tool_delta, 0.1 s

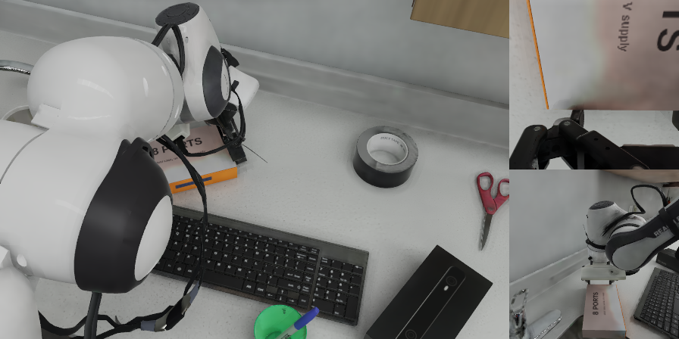R -40 793 649, 22 97 6, -30 1 95, 81. Camera 808, 0 80 59, 100 0 0

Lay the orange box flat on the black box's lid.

R508496494497498493499
